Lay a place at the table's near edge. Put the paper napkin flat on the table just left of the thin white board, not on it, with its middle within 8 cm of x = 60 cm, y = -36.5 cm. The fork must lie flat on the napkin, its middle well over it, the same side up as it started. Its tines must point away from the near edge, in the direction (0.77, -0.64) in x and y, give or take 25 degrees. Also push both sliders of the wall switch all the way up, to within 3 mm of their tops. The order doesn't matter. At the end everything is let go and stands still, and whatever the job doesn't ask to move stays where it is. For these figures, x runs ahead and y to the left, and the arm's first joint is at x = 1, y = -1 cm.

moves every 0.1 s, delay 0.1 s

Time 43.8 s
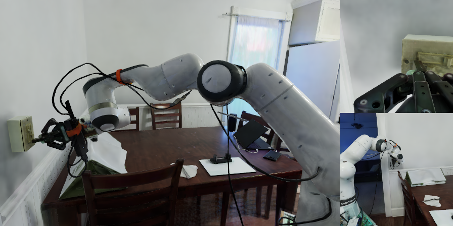C513 R376567414406526479475403494000e535511387

hold
R500496500
R499492499
R500488499
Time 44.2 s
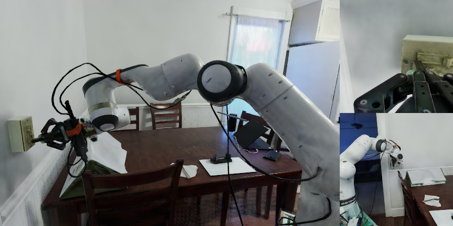C513 R376566414406526479475403494000e535511387

R500485498
R502484497
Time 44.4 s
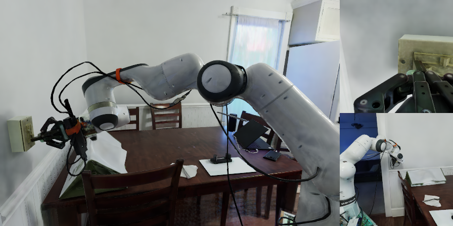C513 R376565414406526479475403494000e535511387

R503482496
R503480496
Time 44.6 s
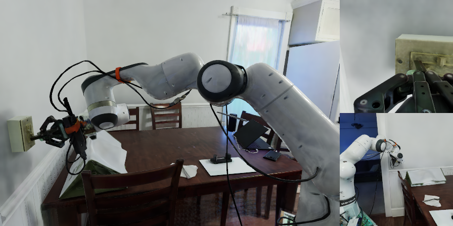C513 R375564414406526479475403494000e535511386

R504479496
R504479496
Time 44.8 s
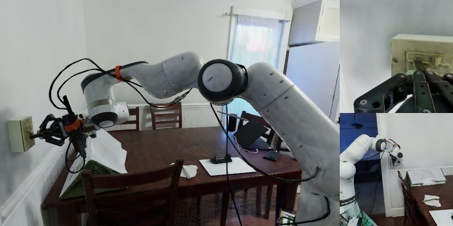C513 R375562414406526479475403494000e536510386

R504480496
R504482496
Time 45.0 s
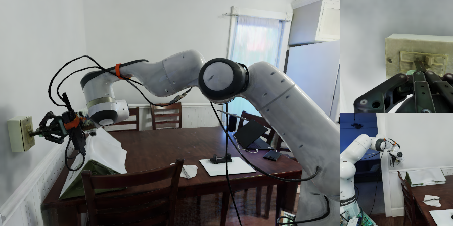C513 R375560414406526479475403495000e536509386

R504482496
R504485496
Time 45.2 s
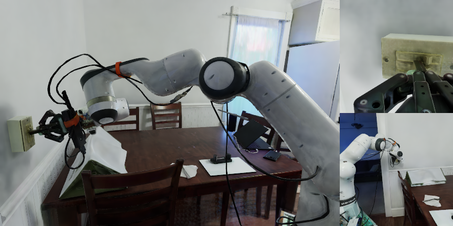C513 R375559414406526479475403494000e536509385

R504487496
R504489496
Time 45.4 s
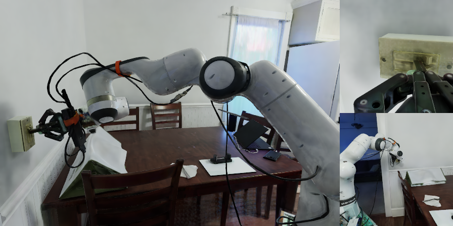C513 R375558414406526479475403494000e536508385

R504490496
R504490496
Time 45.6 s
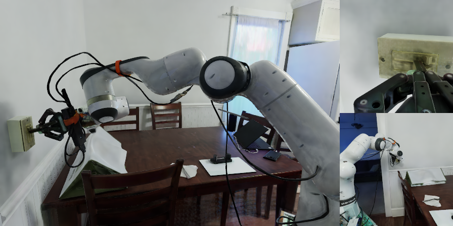C513 R375557414406526479475403494000e536508385

R504491496
R504495496
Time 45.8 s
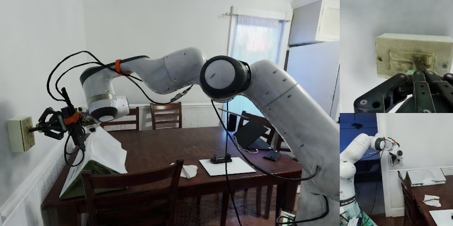C513 R375556414406526479475403494000e536508385

R503495496
R502496496
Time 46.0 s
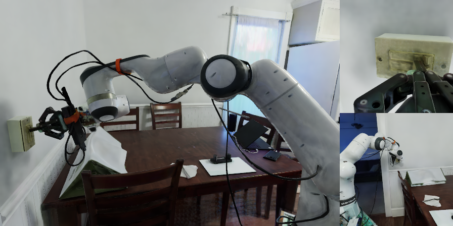C513 R376556414406526479474403494000e537507385

R501497497
R500498497
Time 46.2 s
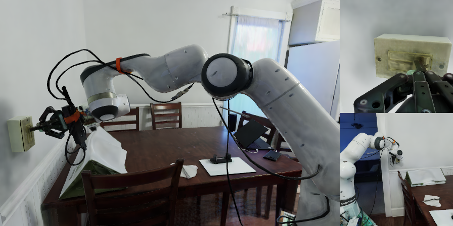C513 R376555413406526479474404494000e537506384

R500499498
hold
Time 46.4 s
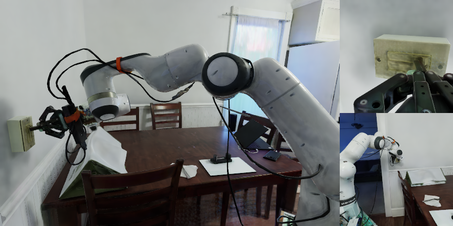C513 R377555413406527479474404494000e537506384

hold
hold
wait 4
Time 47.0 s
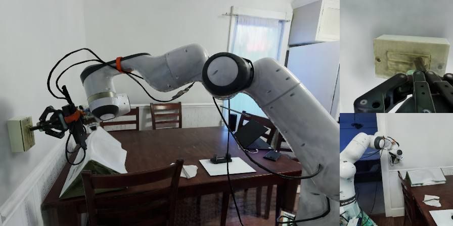C513 R377555413406527479474404494000e537506384

hold
hold
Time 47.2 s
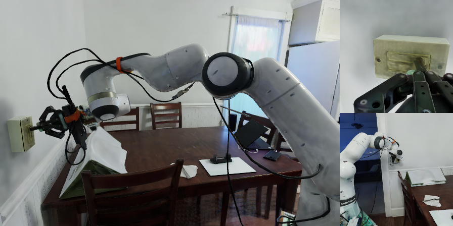C513 R377555413406526479474404494000e537506384

R510501502
R520503505
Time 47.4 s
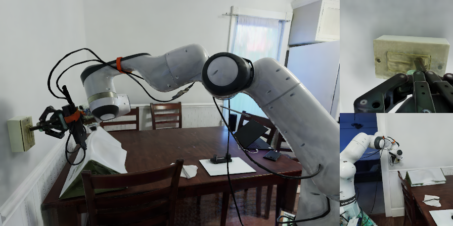C513 R377555413406526479474403495000e538506384

R538505512501500500540
R553510520502500499540
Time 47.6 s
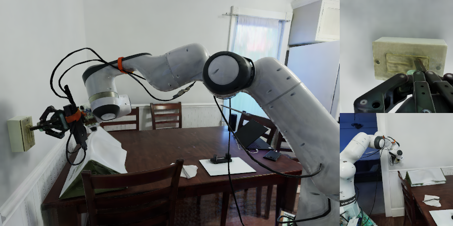C513 R378554413406524478476403496002e539504385

R560514523502500498540
R560517523502501497540
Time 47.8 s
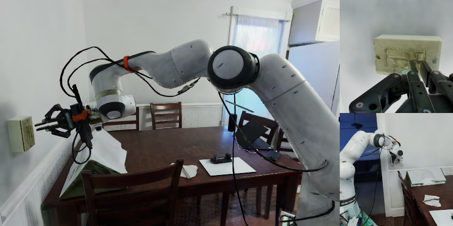C513 R383554415405523477477403497018e543501386

R550517516503501497540
R539516510503501496540
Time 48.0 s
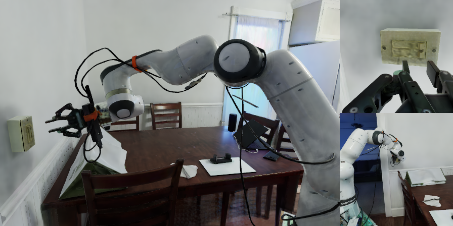C513 R390554419405522477478403497037e547497387

R527515504503500496540
R518513502503500497536
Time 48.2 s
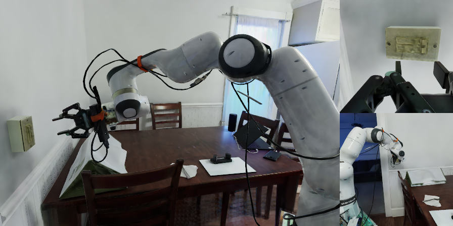C513 R395555420405523477477403497056e550494387

R513512503503501497526
R510512505502501498517
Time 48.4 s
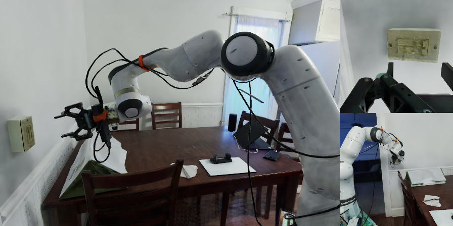C513 R396555419406524477477403496075e551493387

R509512507502501498507
R508512508502501498500
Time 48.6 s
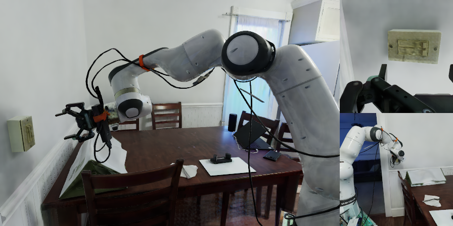C513 R397555419406524477476403496087e551493387

R507510507502501498500
R504506505
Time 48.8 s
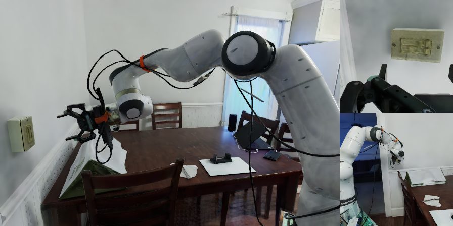C513 R398557420406525477476403496087e551493387

R502503502
hold
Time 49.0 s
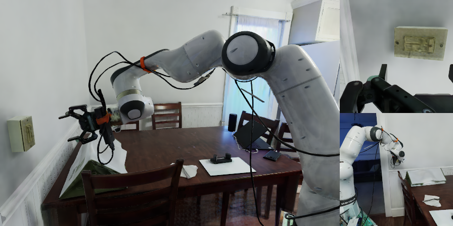C513 R398558421406525478475403495087e552492387

hold
hold
hold
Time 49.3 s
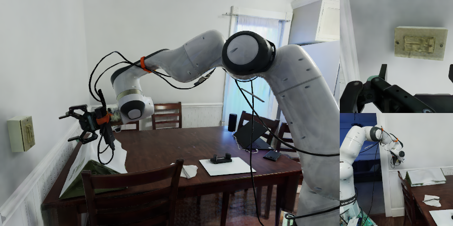C513 R399558421406525478475403495087e552492387

hold
hold
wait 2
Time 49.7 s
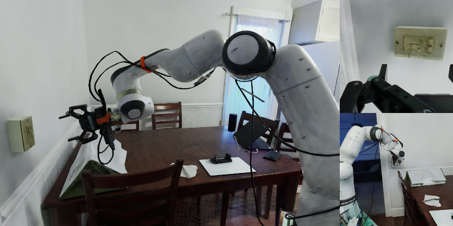C513 R399558421406525478475403495087e552492387

hold
hold
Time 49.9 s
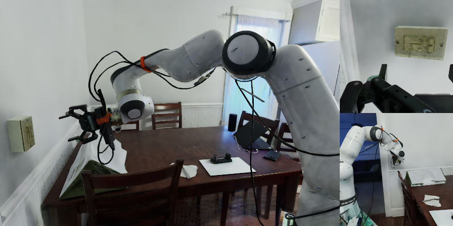C513 R399558421406526478475403495087e552492387

hold
hold
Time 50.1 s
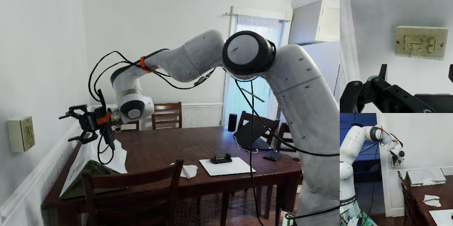C513 R399558421406526478475403494087e552492387

hold
hold
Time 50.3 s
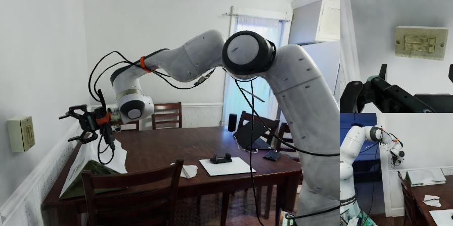C513 R399558421406526478475403494087e552492387

hold
hold
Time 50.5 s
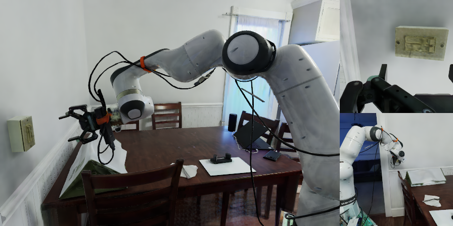C513 R399558421406526478475403494087e552492387

hold
hold
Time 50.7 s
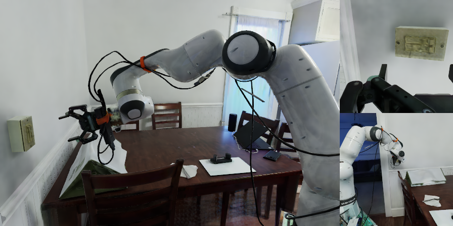C513 R399558420406526478475403494087e552492387

done
